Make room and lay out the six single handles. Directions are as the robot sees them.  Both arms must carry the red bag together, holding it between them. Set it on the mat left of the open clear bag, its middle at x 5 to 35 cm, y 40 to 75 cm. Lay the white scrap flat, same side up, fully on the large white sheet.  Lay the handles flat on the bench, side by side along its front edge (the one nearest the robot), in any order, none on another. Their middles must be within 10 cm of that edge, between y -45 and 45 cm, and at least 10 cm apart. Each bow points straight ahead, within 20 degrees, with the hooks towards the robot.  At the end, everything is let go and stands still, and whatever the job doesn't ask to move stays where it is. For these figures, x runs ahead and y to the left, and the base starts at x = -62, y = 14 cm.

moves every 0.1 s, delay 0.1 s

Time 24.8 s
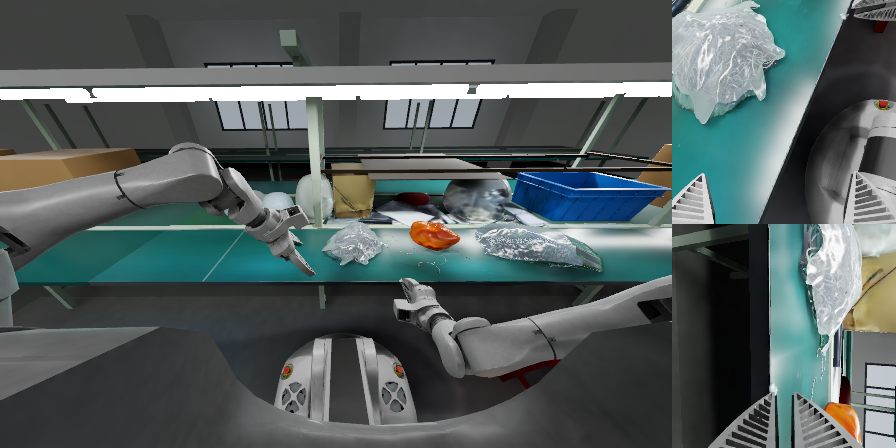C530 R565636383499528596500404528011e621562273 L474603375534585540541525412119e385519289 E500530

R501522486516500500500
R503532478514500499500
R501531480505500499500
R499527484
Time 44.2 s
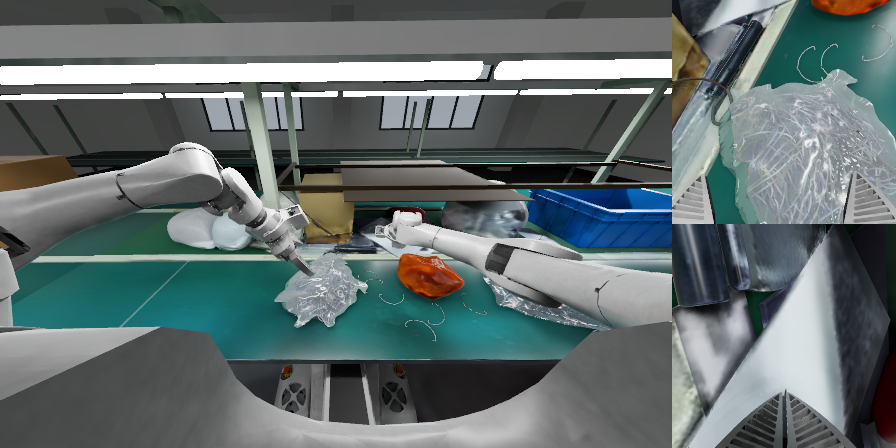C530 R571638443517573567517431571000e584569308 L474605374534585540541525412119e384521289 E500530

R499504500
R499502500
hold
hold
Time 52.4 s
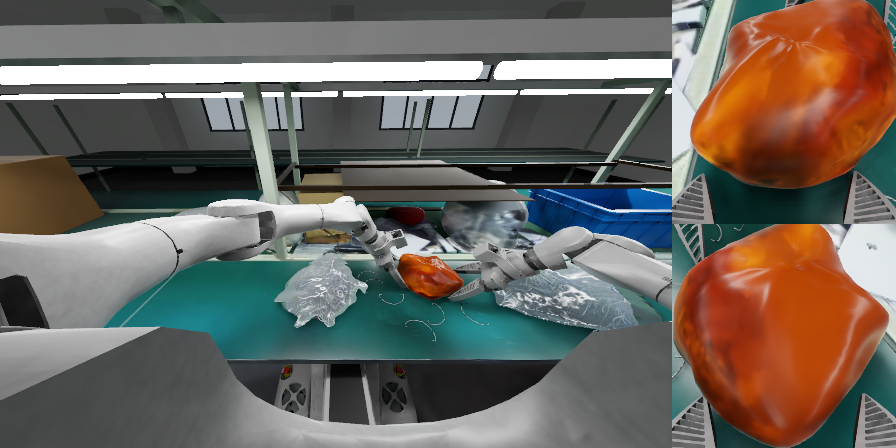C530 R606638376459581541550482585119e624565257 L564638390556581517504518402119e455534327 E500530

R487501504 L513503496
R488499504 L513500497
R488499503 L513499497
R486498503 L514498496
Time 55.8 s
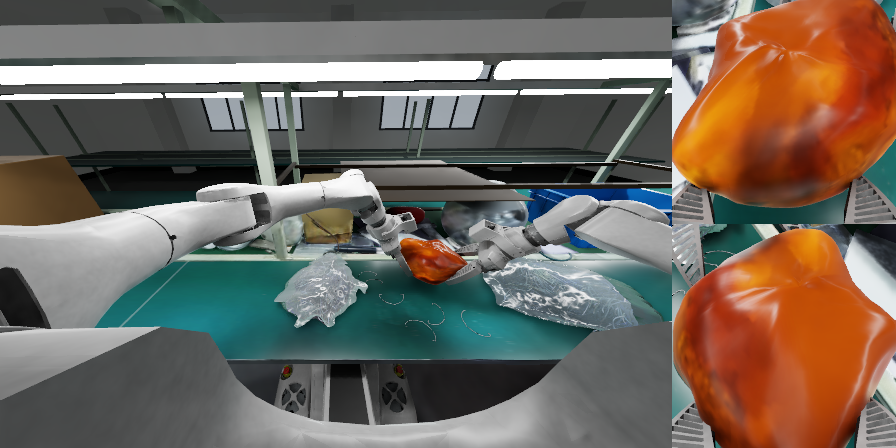C530 R597615375461582542550480584121e627558256 L562617387552583521509520402120e447526328 E500530

R459476482499495503500 L485471474499501497500
R455484481499495503500 L481478473498500497500
R454488482499495503500 L479483473498500497500
R464493486499496503500 L490490478498501497500
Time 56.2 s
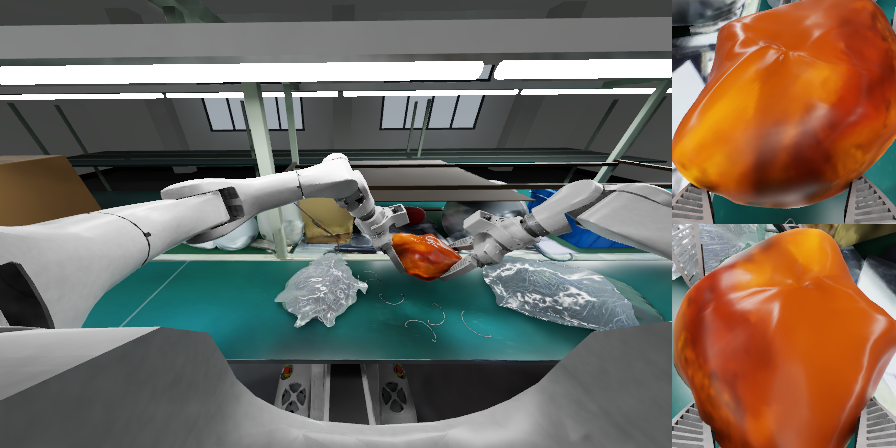C530 R585609372460582541547480586121e628558256 L549610382552582523512520403120e434526328 E500530

R464495486499496502500 L490493479498501498500
R457495485499495502500 L483493477
R463497487499495503500 L489494479499501497500
R462497487499495503500 L488495479499501497500 B502499494
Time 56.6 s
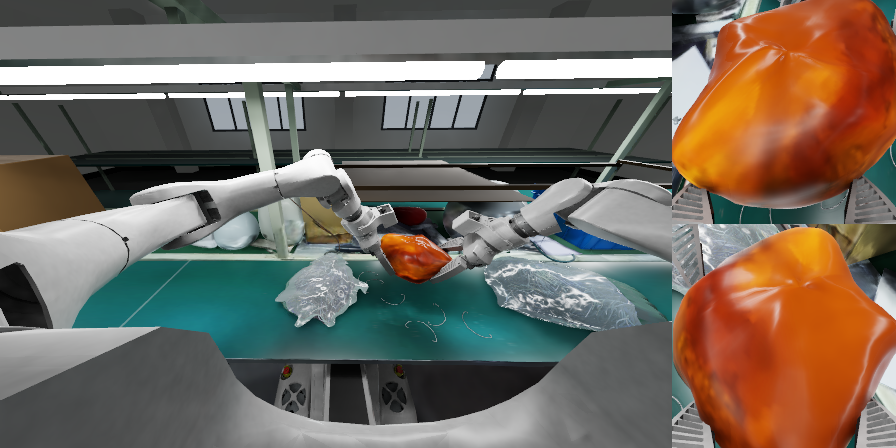C530 R576608369459582540545480587121e627558257 L540609378551582525514520403120e423527325 E500530

R457497484499495502500 L483496477498501497500e472497489 B502499493
R463498486499495502500 L489497479498501497500e479492492 B502499492
R462496487499495502500 L488494481499501497500 B502499490
R457495486500495502500 L483492479499501497500 B502499489
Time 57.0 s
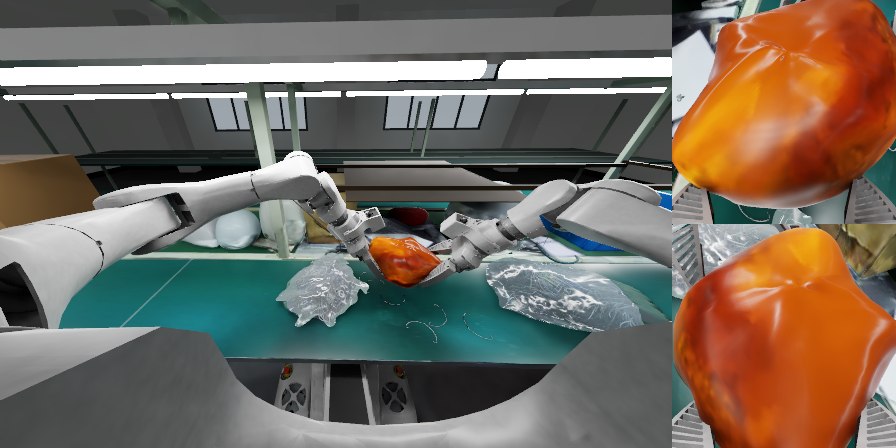C530 R566608365458582539543481588122e627559258 L530609374550583526517520403121e414527320 E500530

R464495488500495502500e494510509 L490494481498501497500 B502499487
R462497487499495503500e493512511 L489496480498501497500 B502499486
R456495486499495503500 L483494479499500497500 B502499485
R462496488500495502500 L489496481e480490486 B502499483
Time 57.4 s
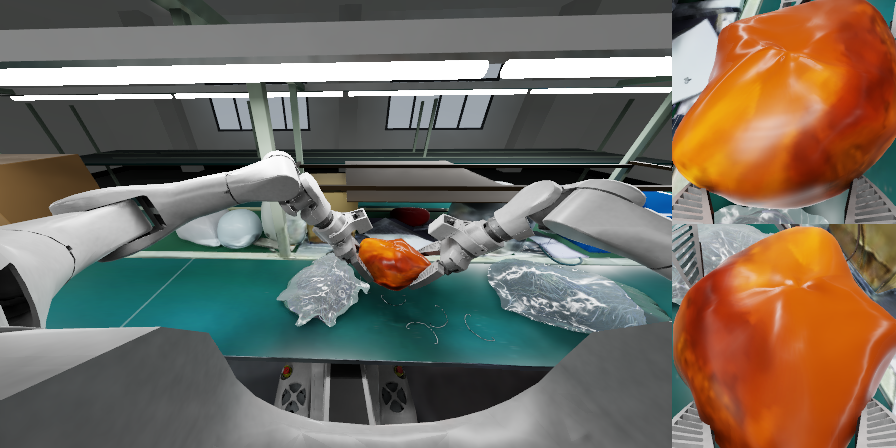C530 R555608362457582537541481589122e625561262 L519608370550582527520520404121e405525315 E500530

R462495488500495502500 L488496482499501497500e481487485 B502499481
R456494487500495502500 L483492482499501497500 B502499479
R464494490500495502500 L490493484499501497500 B502499478
R464492491500495502500 L490492485499501496500 B502499476
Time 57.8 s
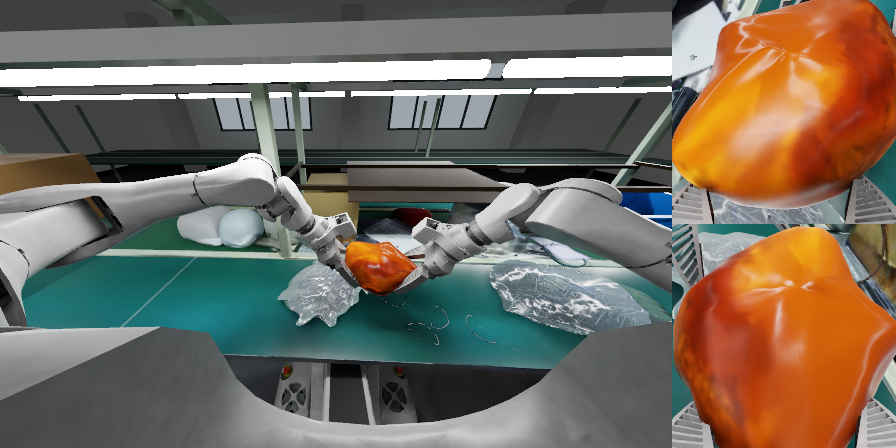C530 R545608360456582536539481590122e623563267 L509609367548583528522520404121e396522307 E500530

R457495487499495502500 L484493482499501496500 B502499475
R465493489500495502500 L491494484499501497500 B502499474
R464492491501495503500 L490493486499501497500 B502499473
R457495488500494503500 L483495483499501497500 B502499472
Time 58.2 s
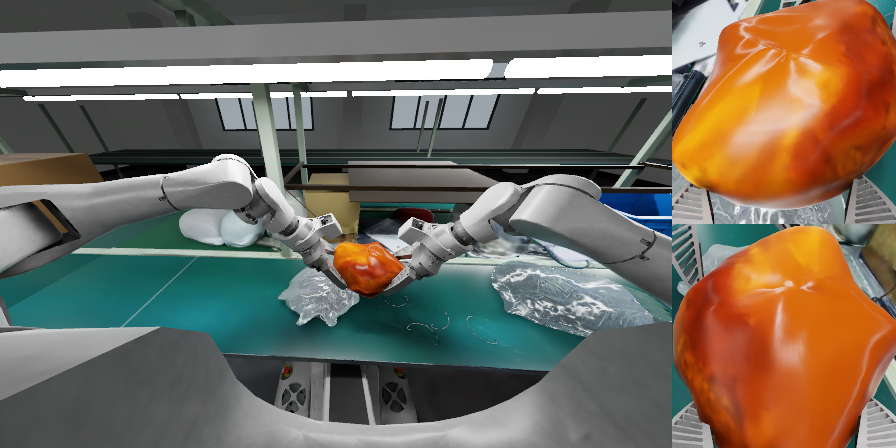C530 R536609358455582535537481591122e621567275 L500609364548583529524520405121e390521298 E500530

R463495490499495502500e490503522 L489496485499501497500 B502499471
R465493492500495502500e489501523 L492495487499501497500 B502499470
R464493492500495502500 L490494487499501496500 B502499469
R463494491500495502500 L489495486499501497500 B502499467
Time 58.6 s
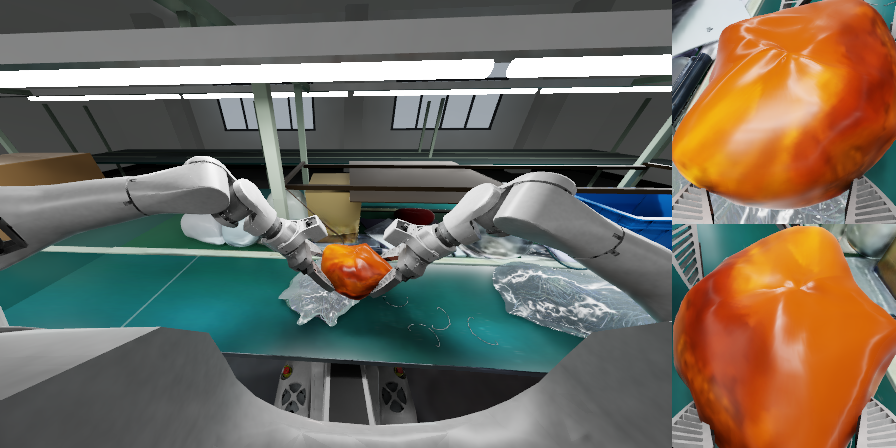C530 R525610356454582533534482592122e617567281 L489610361547583530527519406121e385519290 E500530

R475492494501496502500 L501494490500502497500 B502499466
R477492494501496502500 L503494491500502497500 B502499465
R477496491499496502500e498491514 L503495488499502496500 B502499463
R477496492499496502500 L503496488499502496500 B502499462
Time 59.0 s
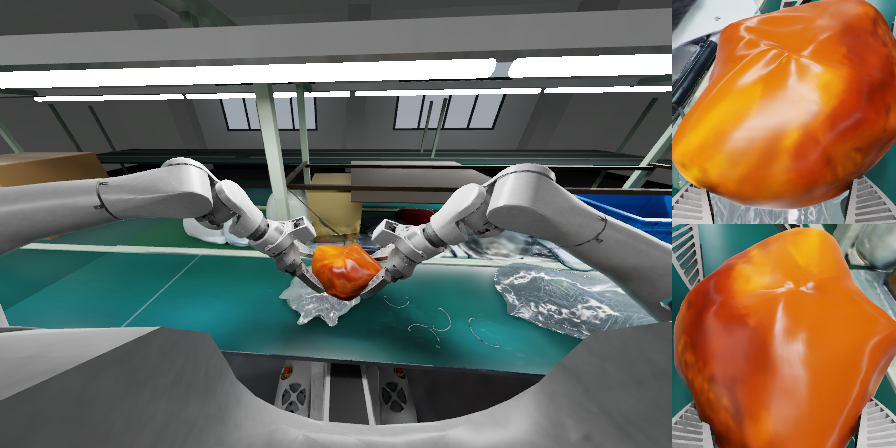C530 R519609356453582533532481593122e616564287 L483610360546583531529519406121e382517283 E500530

R479494494500497502500 L505495491500503497500 B502499461
R480495492499497502500e498494510 L506495490499503497500 B502499459
R481495492499496502500 L507495490499503497500 B502499457
R482495493499496502500 L508495490500503497500 B502499456
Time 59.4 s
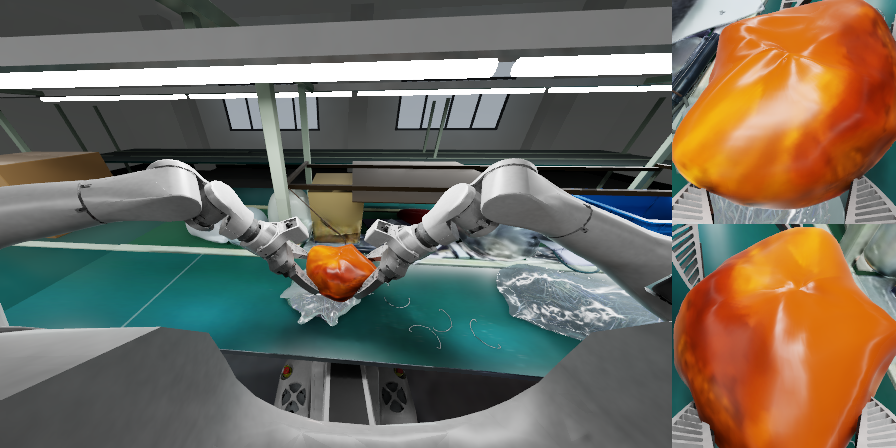C530 R516609356453582533531481593122e615562291 L480609360546583532529519406121e381516279 E500530

R481497492499497503500 L508496490500503497500 B502499454
R483497491499497502500 L510496490499503497500 B502499453
R486498490499497502500e502493504 L512497489498503497500 B502499451
R488497491499497502500e503494502 L515496489499503497500 B502499450
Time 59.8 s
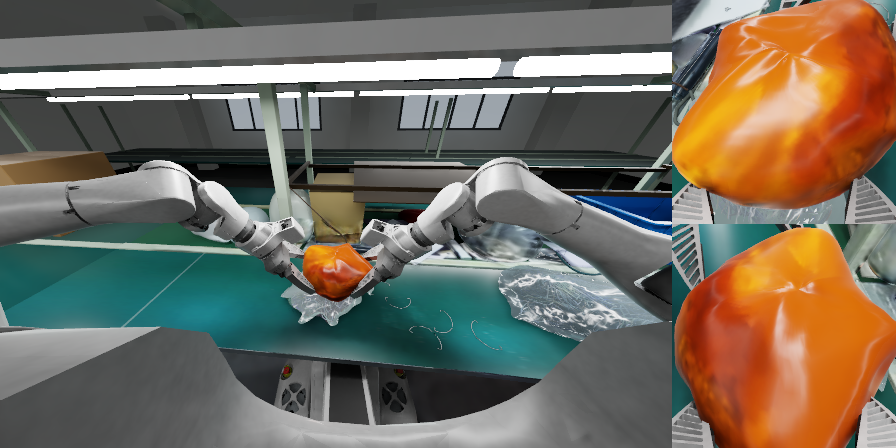C530 R517606357453582533531481593122e617558294 L480606361546583532529520406121e382512280 E500530

R488496493499498503500 L515496491499503497500 B502499448
R488496493499498503500 L514496491499503497500 B502499447
R488496492499497503500 L514496491499503497500 B502499448
R488496492499497503500 L515496491499503497500 B502499449
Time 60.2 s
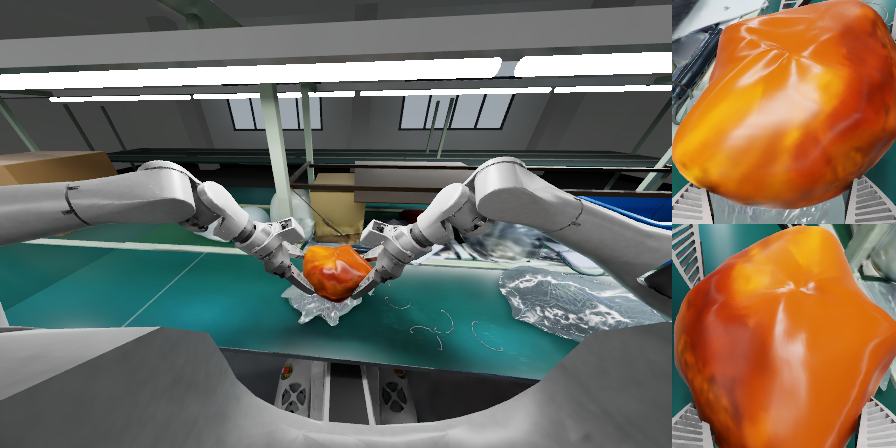C530 R517606357454582533532481593122e617557293 L481606361547583532529520406121e382512281 E500530

R488496493499498503500 L514496492499503497500 B502499449
R487496493499498503500 L514496492499503497500 B502499452
R487496493499497503500 L514496492499503497500 B502499459
R488496493499497502500 L514496491499503497500 B502499471
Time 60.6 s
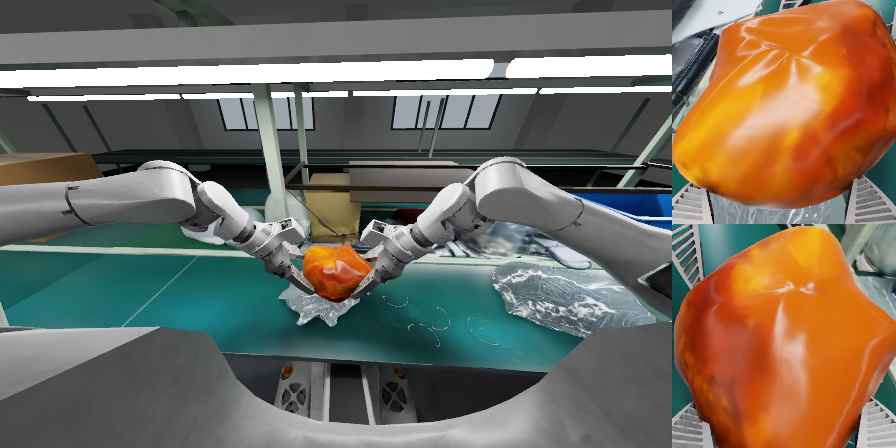C530 R515609355454582533533481592122e615560292 L479609360547583531527520406121e380515279 E500530

R488496493499497502500 L514496492499503497500 B502499482
R488496493499498503500 L514496492499503497500 B502499488
R488496493500498503500 L515496492499503497500 B502499492
R488496492499498503500 L515496492499503497500 B502499494
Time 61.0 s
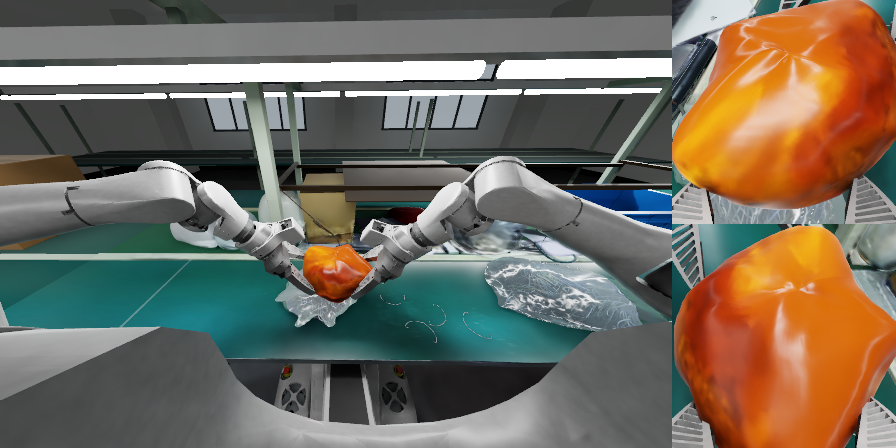C530 R514608355454582533531481593122e614559294 L478608359546583532529520406121e379514277 E500530

R473496492499496503500 L499496490499502497500 B502499492
R459496491499495503500 L490496490498501498500 B502499492
R466495491499496502500e489491521 L492496489499501497500 B502499491
R477492493500497502500e497488513 L501496490500502496500e498522477 B502499493
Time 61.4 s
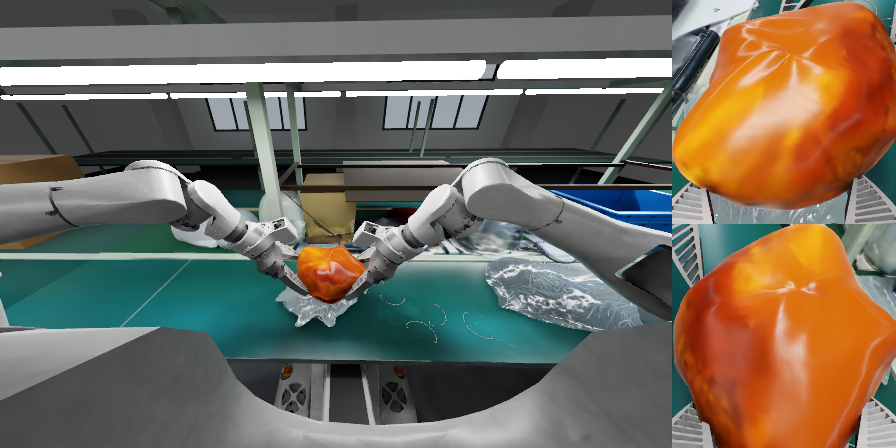C530 R508608357454582533531480593123e611559297 L472605360545583532529520407121e378514274 E500530

R466493489499495503500 L490509483499501495500e498527465
R453496485497494504500 L476514479497500496500e496534455
R456495483497494504500 L478513478497500496500e496535459
R448492481498494504500 L470511476496499496500e494543453 B502499505
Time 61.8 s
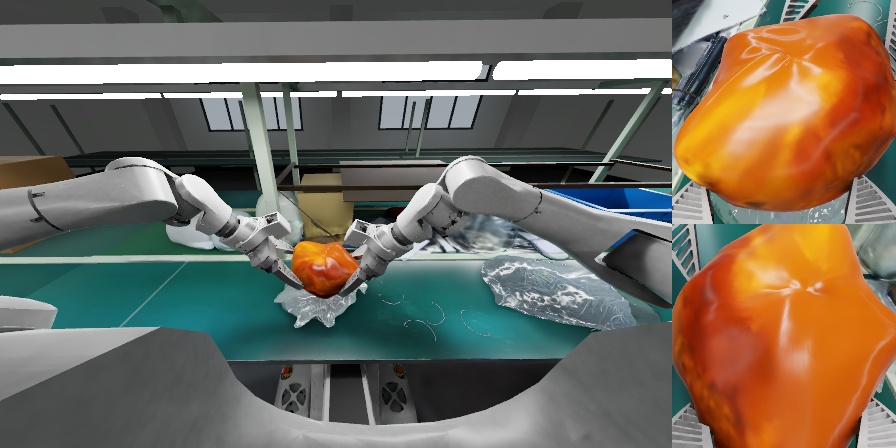C530 R505608358454582533529479593123e608555301 L469603361546582535530523407121e378519267 E500530

R438492480498494504500e462502530 L460511474496498496500e494550449 B502499508
R441490480498495504500e464501529 L464512475495498496500e494545455 B502499511
R435488480498494504500 L458514475494497496500e496542455 B502499514
R433491481499493503500 L457518476494496497500e498532460 B502499518
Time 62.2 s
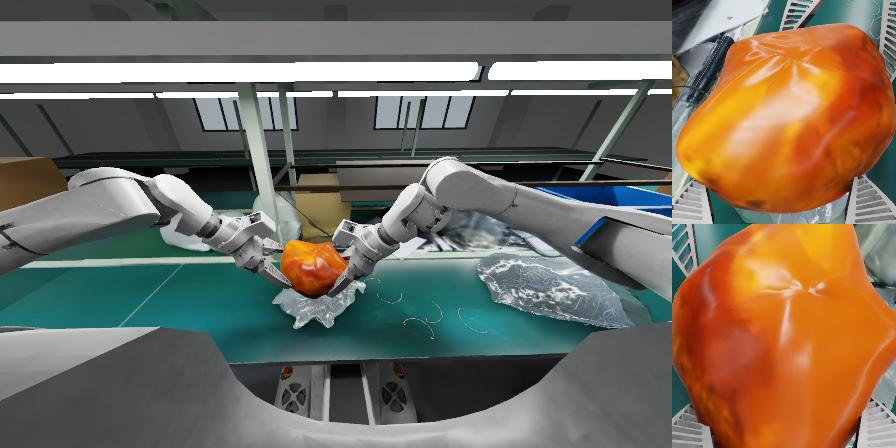C530 R492607357452582531527480594123e602553307 L456602359546581536532523408121e377529256 E500530

R454494484498495503500 L481516482495498497500 B502499521
R461495487498495503500e482488516 L487509487497500497500 B502499523
R455494490498495503500e479483519 L480501491499501498500 B502499523
R463490493499496503500 L488501491 B502499522
